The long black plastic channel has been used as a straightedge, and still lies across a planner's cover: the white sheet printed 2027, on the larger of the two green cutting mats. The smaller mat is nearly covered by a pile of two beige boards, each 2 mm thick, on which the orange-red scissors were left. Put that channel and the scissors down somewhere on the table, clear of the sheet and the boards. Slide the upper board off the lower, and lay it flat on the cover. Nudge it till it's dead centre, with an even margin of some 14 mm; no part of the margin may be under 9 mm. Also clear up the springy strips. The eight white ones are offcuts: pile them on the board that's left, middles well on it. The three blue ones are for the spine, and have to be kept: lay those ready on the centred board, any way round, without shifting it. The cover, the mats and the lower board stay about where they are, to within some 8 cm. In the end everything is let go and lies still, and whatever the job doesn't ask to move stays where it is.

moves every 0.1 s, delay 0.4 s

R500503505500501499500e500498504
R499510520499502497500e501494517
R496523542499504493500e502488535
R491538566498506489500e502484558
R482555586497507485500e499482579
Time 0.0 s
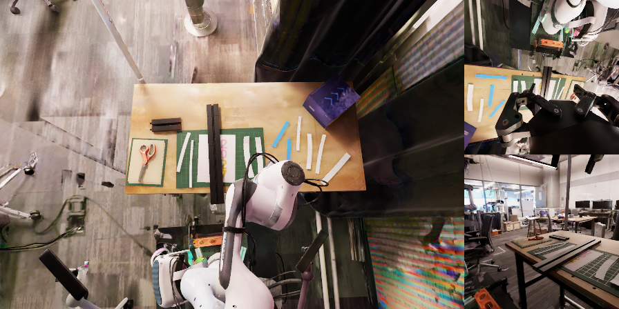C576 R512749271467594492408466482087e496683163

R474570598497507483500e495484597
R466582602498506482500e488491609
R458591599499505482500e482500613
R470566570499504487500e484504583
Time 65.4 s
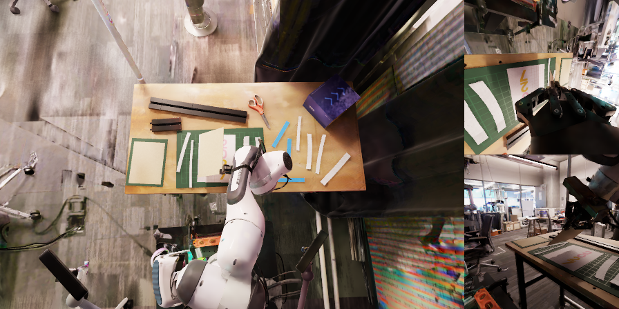C576 R487790300429570501430429501002e494678205

hold
hold
R502512502
R503523504
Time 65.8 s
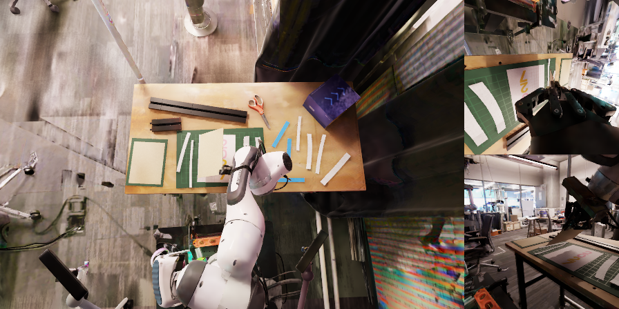C576 R487790299429570501430429501002e494678205

R504530505500499499498
R505535507
R504531507
R503526508
R502519507
R502515507
R501511507
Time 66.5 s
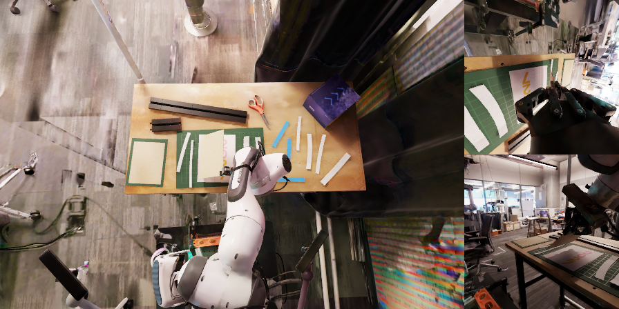C576 R488796299429570501430429501002e495679207

R501510507
R505514507
R510518507
R514523506
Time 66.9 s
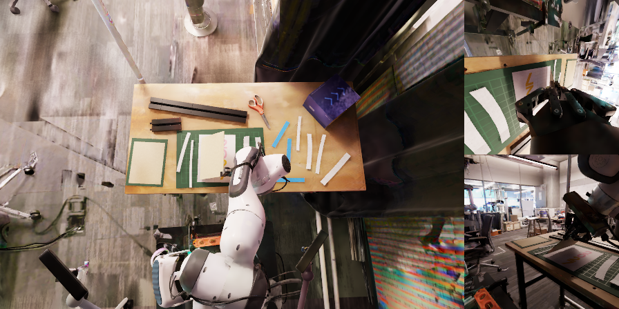C576 R488800299429570500430429501002e495680211

R516525506
R518528507
R519530507
R520534507
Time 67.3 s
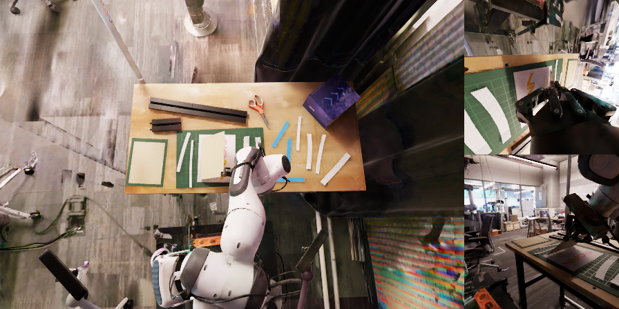C576 R489802299429570500430429501002e496680212

R520536507
R520539507499499497497
R519540507499499497497
R515535507498499497496
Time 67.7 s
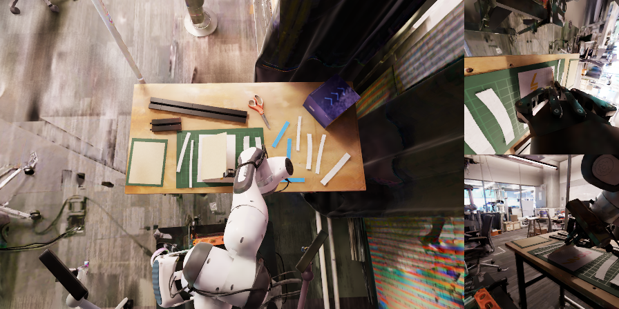C576 R491805299428569501431428500003e497681215

R513534507498499497495
R511533507499499496495
R510532507499499496495
R508528507499499496494
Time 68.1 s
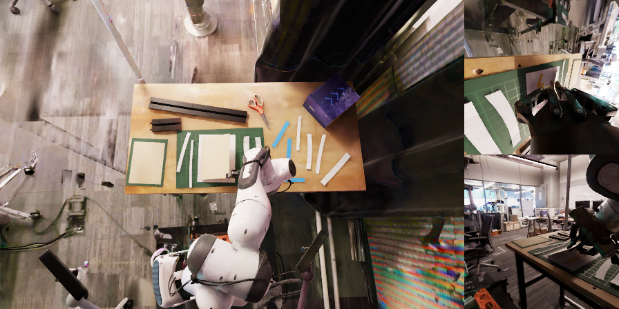C576 R495810299427568502432427500005e499683219

R507527507499499497494
R507527507499499497494
R507528507499499497494
R507529507499499497493
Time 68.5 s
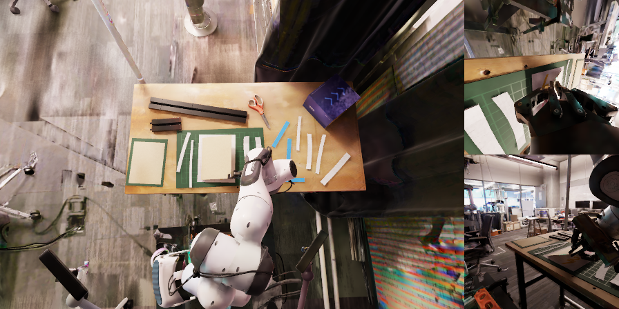C576 R497814299427569502431427500006e500684223

R506528507499499497493
R505525507499499497493
R504523507499499497493
R504520507499499497493
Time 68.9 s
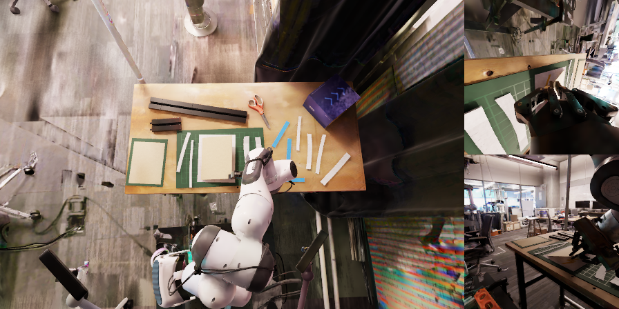C576 R497817299427568502432427500007e501685225

R504519506499499496493
R504518506499499496493
R504517506499499497493
R503516506499499497493
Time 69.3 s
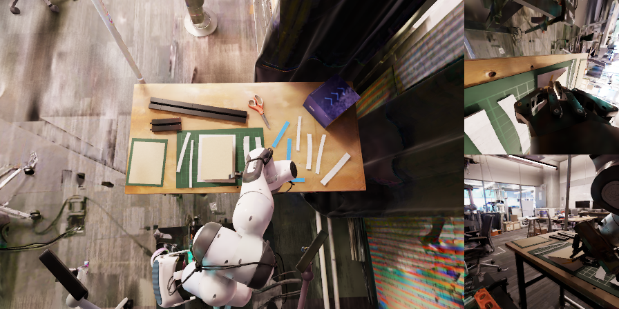C576 R498819299427568502432427500007e501686226

R502512506
R501507505
R500502503
R500498501
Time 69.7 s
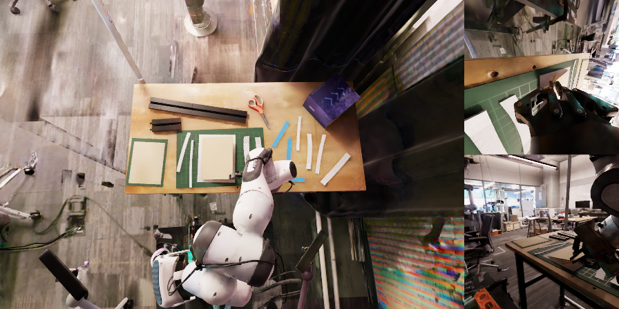C576 R498821299428569502431428500008e502687228

R500496499
R500496499
R500496498
R500496498
